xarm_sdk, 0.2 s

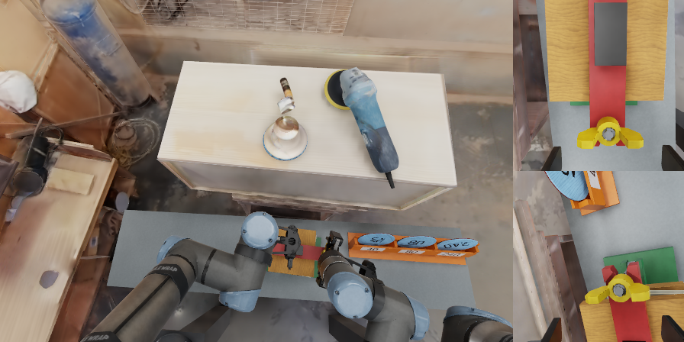R 319 -91 912, 32 -4 -95, -91 25 -32, 88. L 333 102 909, 0 0 -100, -100 7 0, 87. Camera 252 84 1770, 35 5 -94, 6 -100 -3
right.set_servo_cartesian([318.8, -91.3, 912.3, -161.1, 2.4, -104.4])
right.set_gripper_position(850)
left.set_servo_cartesian([332.5, 102.1, 909.3, 179.8, 0.2, -93.8])
left.set_gripper_position(843)

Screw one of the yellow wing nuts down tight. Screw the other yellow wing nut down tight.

right.set_servo_cartesian([317.8, -95.5, 908.8, -164.7, 0.8, -102.5])
left.set_gripper_position(847)
